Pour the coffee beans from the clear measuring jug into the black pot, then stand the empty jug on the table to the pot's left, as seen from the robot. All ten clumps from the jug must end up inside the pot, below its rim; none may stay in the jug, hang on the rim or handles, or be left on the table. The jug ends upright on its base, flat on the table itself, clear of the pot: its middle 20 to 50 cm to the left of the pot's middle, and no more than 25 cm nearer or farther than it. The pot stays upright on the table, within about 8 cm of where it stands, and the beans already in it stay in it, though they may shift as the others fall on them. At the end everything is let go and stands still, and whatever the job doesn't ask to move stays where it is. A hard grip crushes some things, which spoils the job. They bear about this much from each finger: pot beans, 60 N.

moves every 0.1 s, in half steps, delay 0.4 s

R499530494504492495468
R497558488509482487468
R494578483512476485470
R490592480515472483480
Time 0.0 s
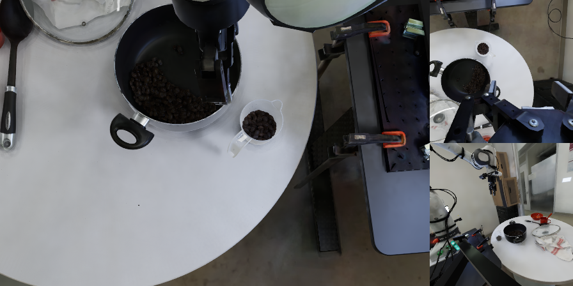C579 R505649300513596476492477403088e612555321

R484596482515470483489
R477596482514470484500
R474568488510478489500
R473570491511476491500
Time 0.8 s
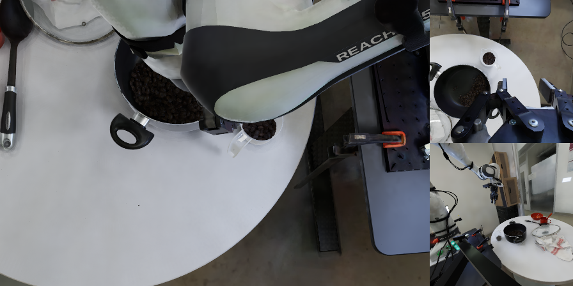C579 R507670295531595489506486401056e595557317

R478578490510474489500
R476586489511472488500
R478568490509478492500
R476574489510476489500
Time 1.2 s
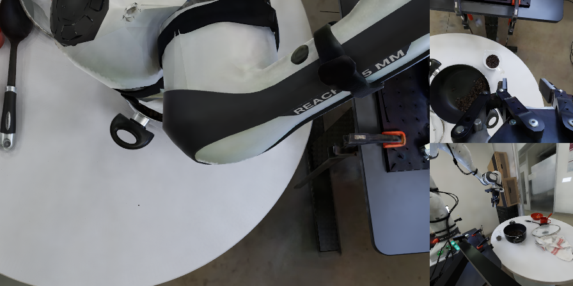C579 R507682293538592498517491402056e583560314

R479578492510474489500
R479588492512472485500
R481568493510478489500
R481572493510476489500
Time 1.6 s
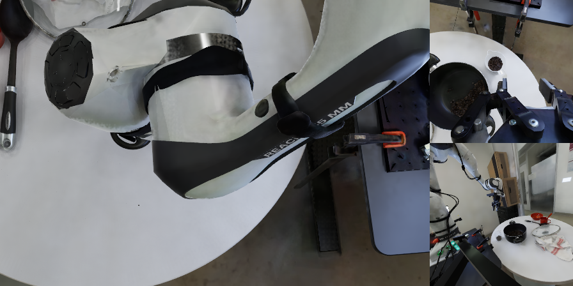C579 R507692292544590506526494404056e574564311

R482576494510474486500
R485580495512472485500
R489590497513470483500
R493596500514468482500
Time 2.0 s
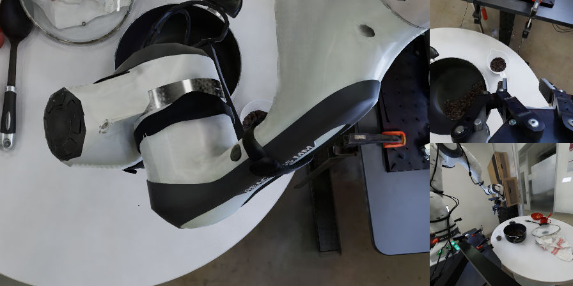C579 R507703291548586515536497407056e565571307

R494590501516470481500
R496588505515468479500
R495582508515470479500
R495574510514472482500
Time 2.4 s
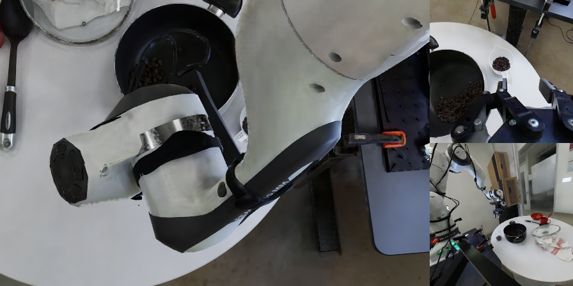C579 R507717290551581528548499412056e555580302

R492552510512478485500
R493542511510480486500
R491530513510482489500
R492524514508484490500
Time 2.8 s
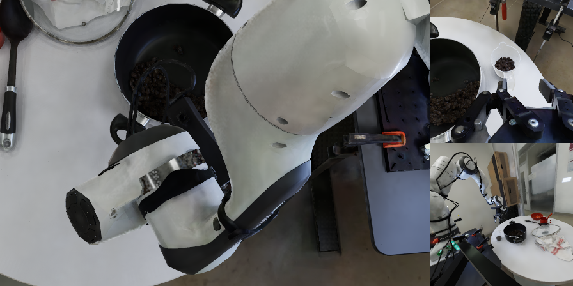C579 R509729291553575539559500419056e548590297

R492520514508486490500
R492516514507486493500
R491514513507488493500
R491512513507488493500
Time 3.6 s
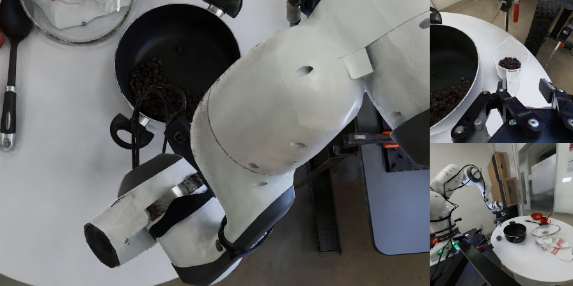C579 R511741293554568550568499427056e542602292

R485496507503494498500
R485492507503494498500
R485492507503496498500
R486492508503496498500
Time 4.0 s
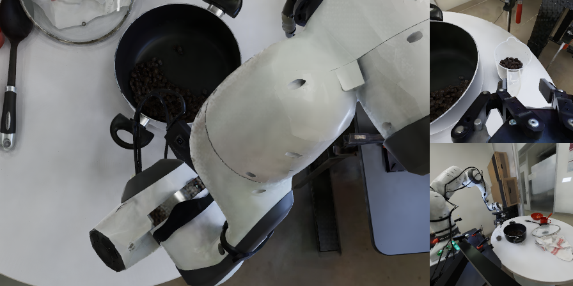C579 R512744293554566553571499429056e542604291

R489494505
R492498503
hold
hold
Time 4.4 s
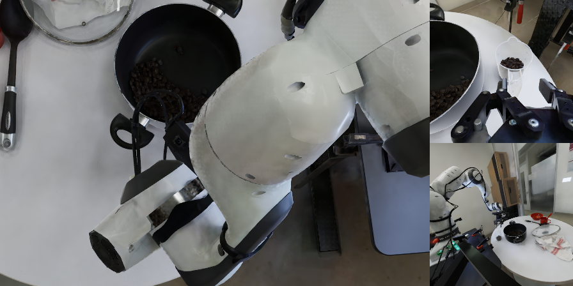C579 R511743294554565554571499430056e541605290

hold
hold
hold
hold
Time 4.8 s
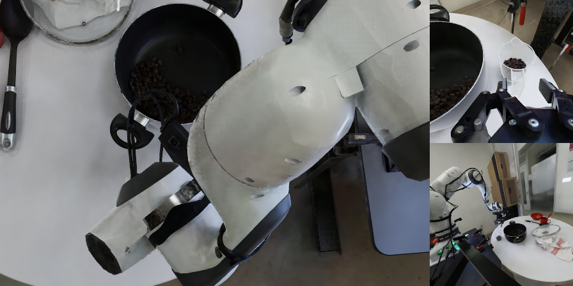C579 R510743294553564555572499431056e541605290

hold
R507512507
R512524511
R515534517
R515538517
R513536513
R509534511
R507530507
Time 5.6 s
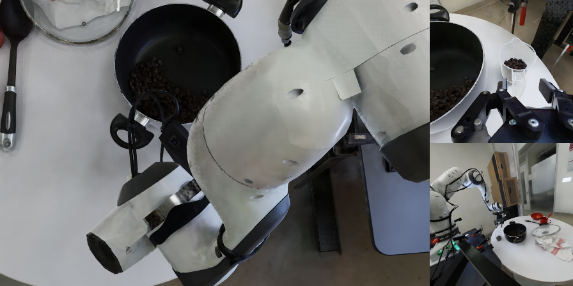C579 R511744295554564555572499431056e541606289

R507526507496502505500
R507526507496502505500
R507524507496502505500
R508520505496502505500
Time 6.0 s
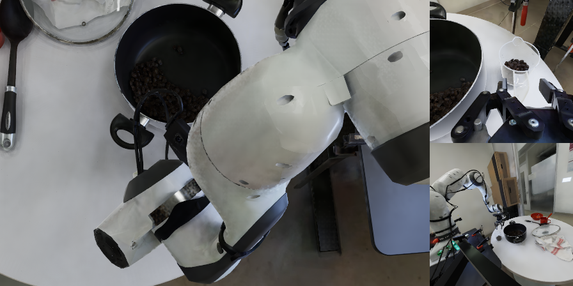C579 R512748297555562556572499431056e540609289

R506516501496502505500
R504512500496502505500
R504510500496502505500
R504510500496502505500
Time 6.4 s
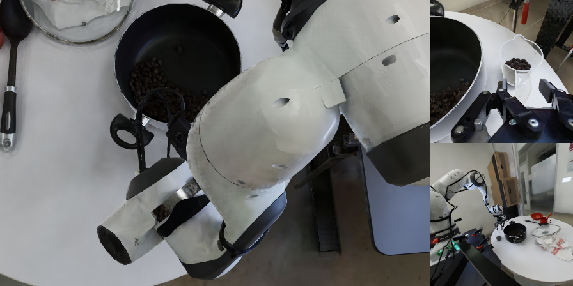C579 R513750299555562556572499431056e540610289

R504510500496502505500
R504508500
R504504502
R503498501
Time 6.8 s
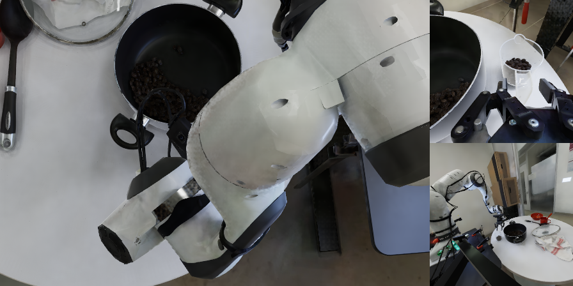C579 R513751298554563556572499431056e540610289

R502496499
R502494496
R501492494
R502492496
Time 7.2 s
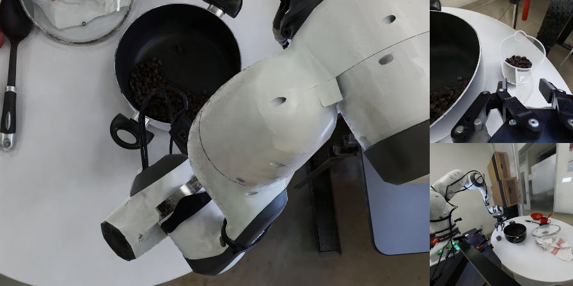C579 R513752299554564555572498431056e539610289

R501494497
R500496500
hold
hold
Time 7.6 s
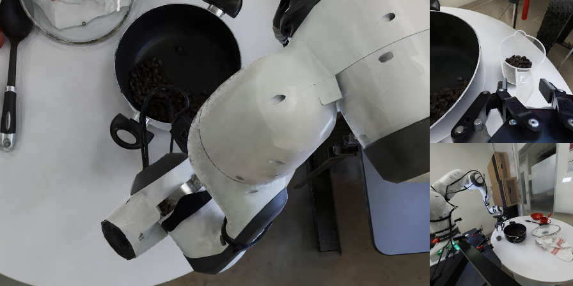C579 R514752299554564555572499431056e539610290

hold
hold
hold
hold
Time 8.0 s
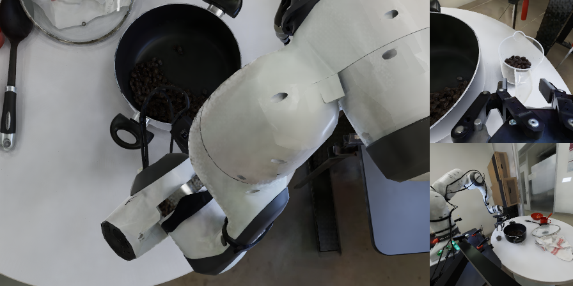C579 R514752298554565554572499430056e540609290

R500500500500500500460
R500500500500500500460
R500500500500500500460
R500500500500500500460
R500500500500500500465
R500500500500500500474
R500500500500500500476
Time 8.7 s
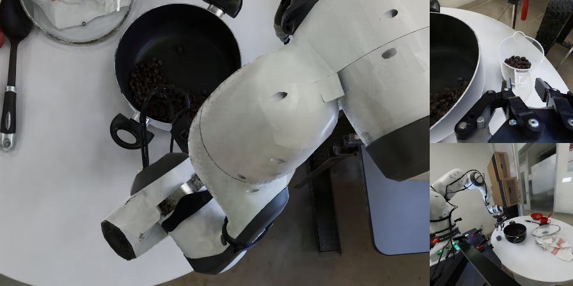C579 R514752299554565554572499430035e540609290

R500500500500500500476
R500500500500500500476
hold
hold
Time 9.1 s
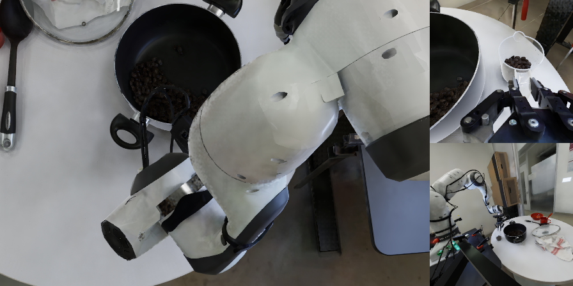C579 R514752299554565554572499430025e540608290

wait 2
R500452500
R500404500
R501358502
R504324502
R508360502
R514410500
R518460503499500494490
R519490504497500492490
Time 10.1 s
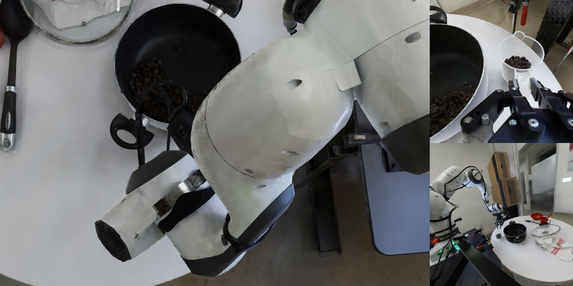C579 R512739298553565555571501430025e543601291

R517500504499500491490
R510500501497500492490
R505498497499500494490
R501498494
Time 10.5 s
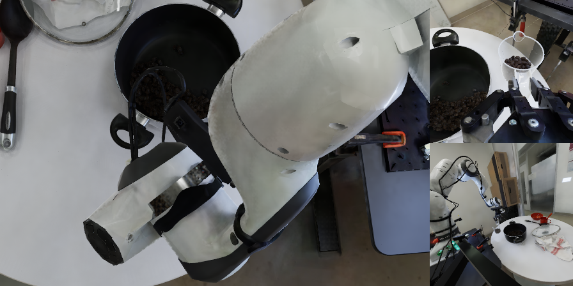C579 R512728298552566555571502430025e548591293

R500500496
R499500494
R497500495
R495500496
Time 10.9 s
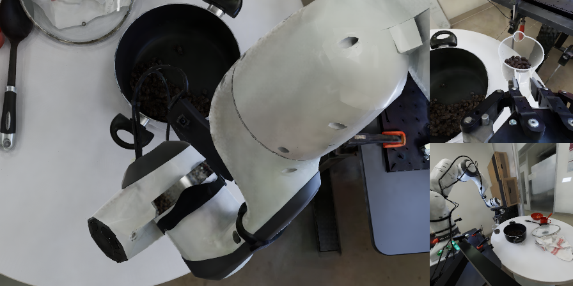C579 R514728299553564555572500430025e548591293

R496502498
R497504499
R497504499
hold
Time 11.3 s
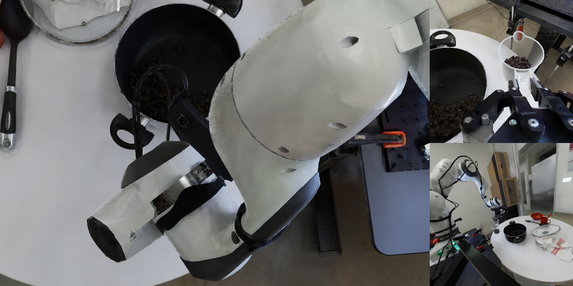C579 R514727299554564554571499430025e548591293

hold
hold
hold
hold
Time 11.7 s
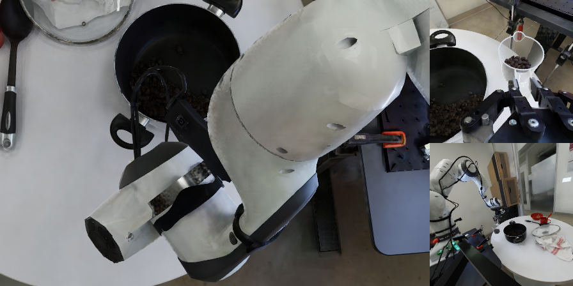C579 R514728298554564554571499430025e548592293

hold
R489474497489492509490
R478448495478484521490
R470426493469478529490
R470408497463472535490
R476406508461470536490
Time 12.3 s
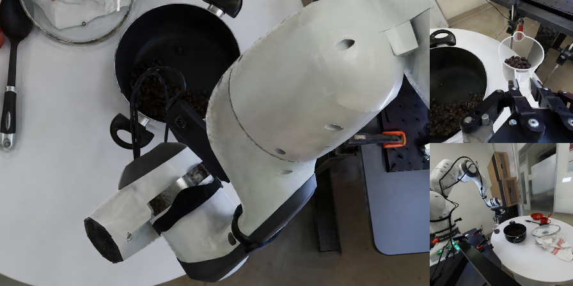C579 R513728298554564554572499430025e549590294

R482412513458468535490
R487426517459466533490
R490438518459464533490
R491450520458464531490
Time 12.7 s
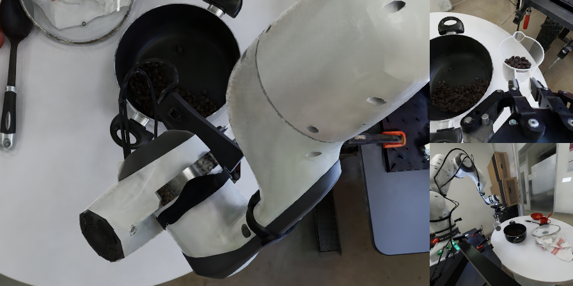C579 R506719295540578547578498437025e556581298

R491458520457464529490
R492466521458466526490
R491470520455468526490
R489474521454468524490
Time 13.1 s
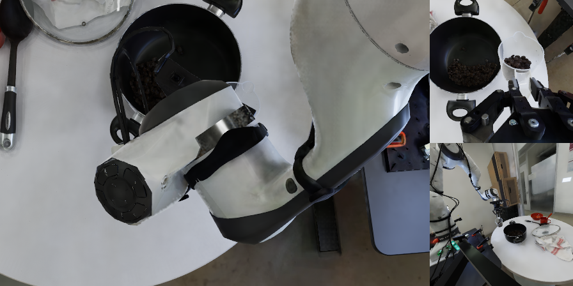C579 R501710296523591534587497450025e568569306

R488478522453468522490
R485482526454468521490
R484486527454468521490
R480492532456470520490
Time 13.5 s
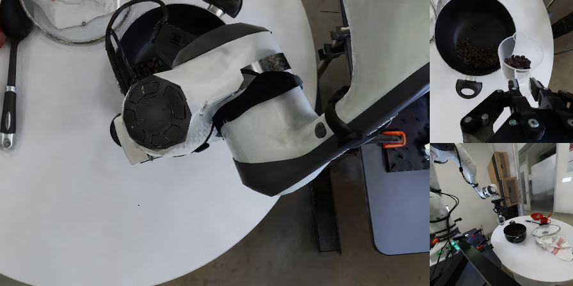C579 R497706300509598516593497464025e576563312

R477496535455470519490
R474500542457472518490
R469506545456474516490
R468514546455476511490
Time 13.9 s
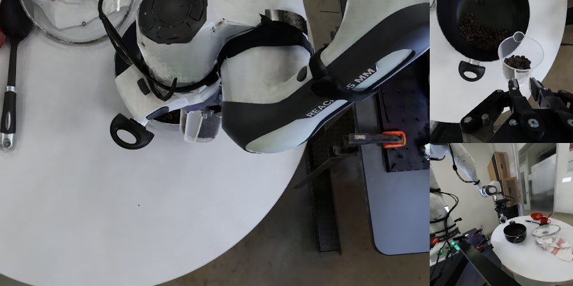C579 R494705302503600494597496477025e578562316

R462520545453476508490
R460524546450478507490
R459530547449480506490
R461534548448484504490
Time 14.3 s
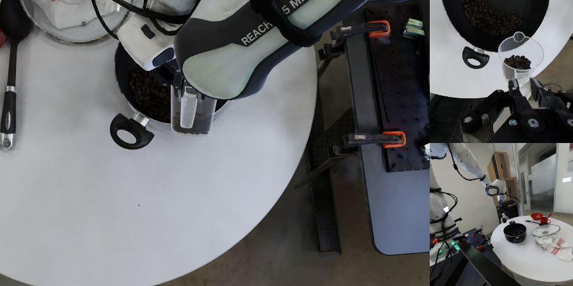C579 R491705309499594467600499492025e576563322

R462536549447486502490
R470538550446490501490
R472540550446494501490
R478534537461498501490
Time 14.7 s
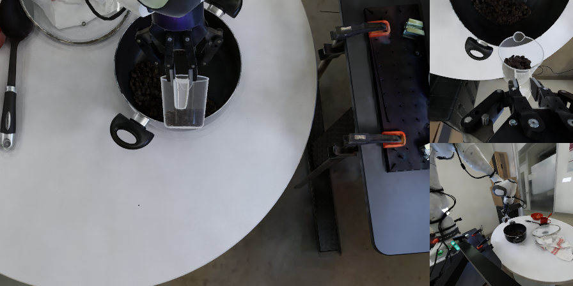C579 R487707315501584446600499501025e569568330

R483532534465500501490
R486526527467500500490
R489520524467498500490
R489516521477500500490
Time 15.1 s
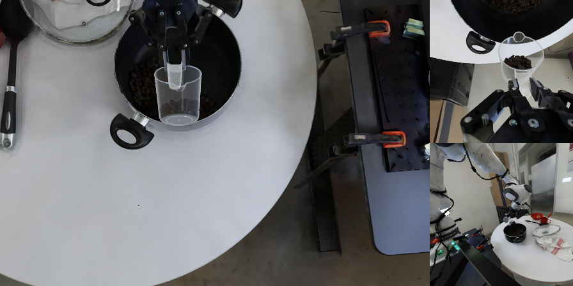C579 R484711323504565424600500506025e558579343

R492518521479500501490
R494516518481500500490e494548551
R496514517481500500490e498550553
R497514518479500501490
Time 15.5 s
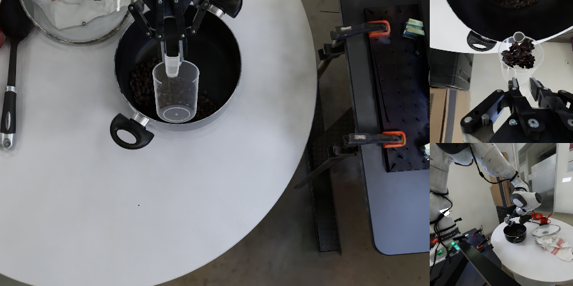C579 R483714326505552415600500506025e554588351

R502516522481498500490
R505518523483496499490
R505516516490496499490
R505514508497496499490
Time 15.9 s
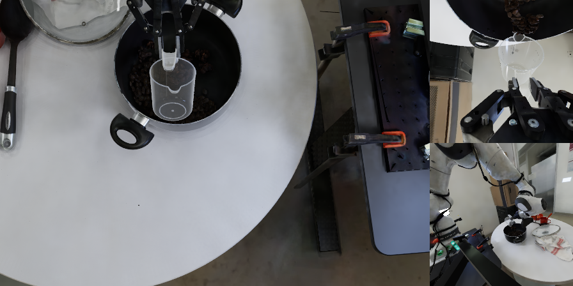C579 R482715328504544410600501505025e552595357

R508510505
R510506501
R511506503
R512506504
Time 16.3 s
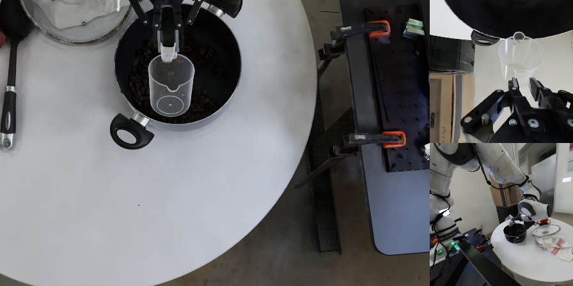C579 R481716330503537407600501504025e552600361

R512506504
R507504503
R504504502
R502504499
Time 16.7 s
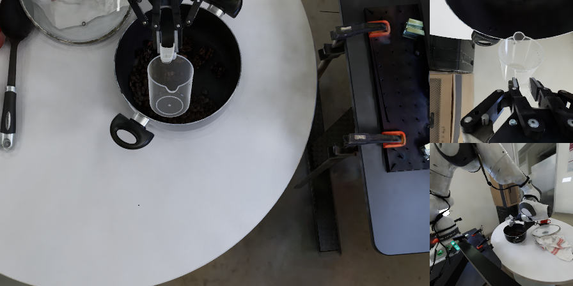C579 R481716330504537407600502505025e551600362

R501504497
R501504497
hold
hold
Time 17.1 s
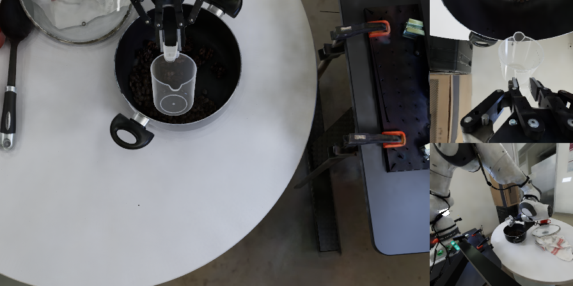C579 R482716331505537407600502506025e552600362

hold
hold
R501492483517500501490
R502482466533500500490
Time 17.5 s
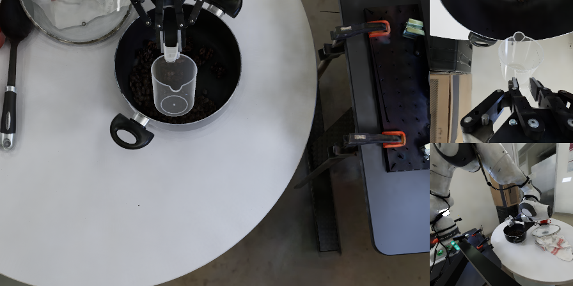C579 R482717331505537407600502506025e552600362

R508468441548500501490
R514452425558498502490
R522446411562498501490
R529446407564500500490
R532456435548502501490
R536466437543502501490
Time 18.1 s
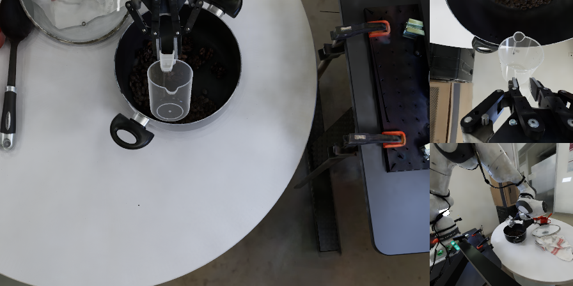C579 R480718327504549413600502506025e553594357

R534474441545504500490
R529482456538504500490
R527484441540502501490
R524486433544502503490
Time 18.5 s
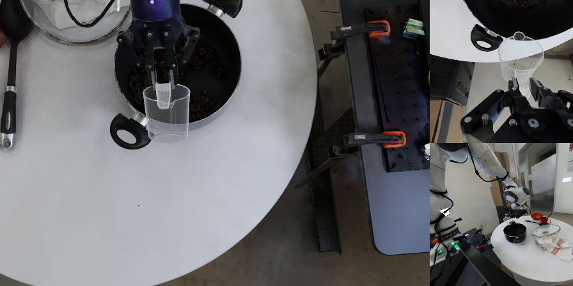C579 R480712312504571429600502508025e558579341

R521488442539502502490
R521492432540504503490
R520496431543504504490
R519498443537504503490
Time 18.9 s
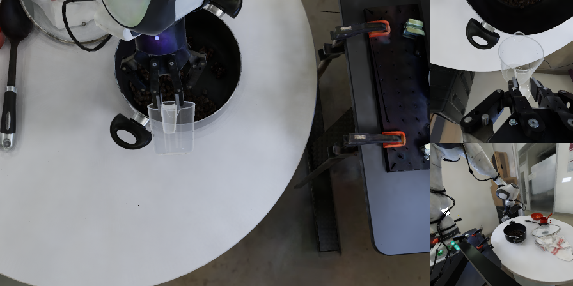C579 R483711302504584447600501508025e563572330

R517504437540504503490
R515510437543504504490
R511512450538506504490
R511520441538506504490
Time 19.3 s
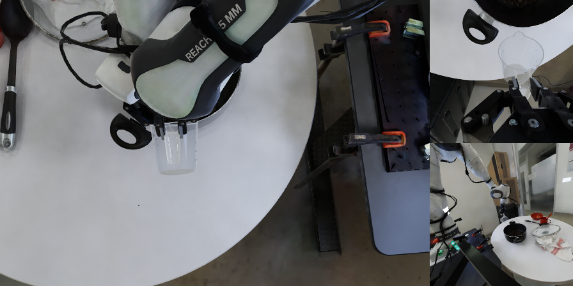C579 R485712290503593464600500509025e565569320

R508530441541506505490
R503532451535506504490
R497542446538506504490
R490550443541506505490
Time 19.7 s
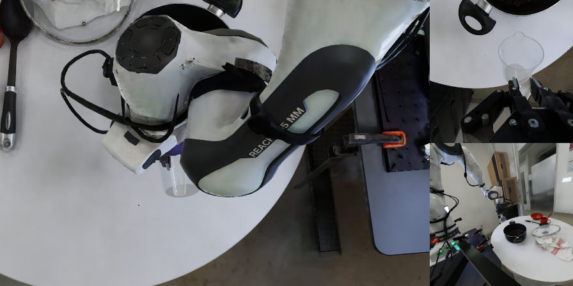C579 R487714279502599483600499510025e566569311

R485546457536506506490
R488552454542506502490
R486558455549506503490
R481544469540506503490
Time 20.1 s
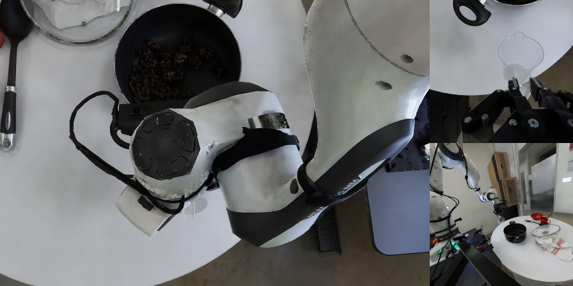C579 R490718271500600500600500510025e566571302

R479550466544504506490
R479556471550504504490
R478562476558504506490
R476570473561504507490
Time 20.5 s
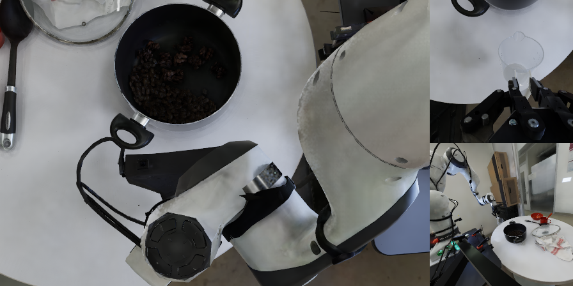C579 R492727261499598521600499509025e563578288

R474574481562504509490
R470570490560504510490
R467552500547502511490
R464542503541502510490e491612444
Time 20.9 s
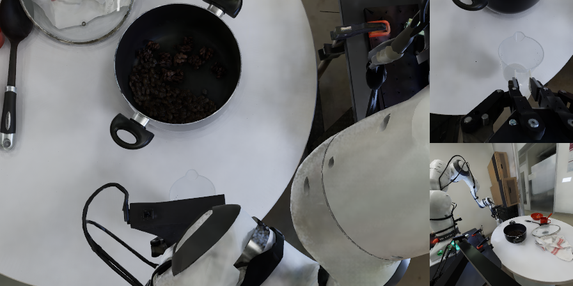C579 R493735256499590543600497509025e561590275

R467528507537502510490e492600458
R468520506534504509490
R475516501529504508490
R480514498526502507490
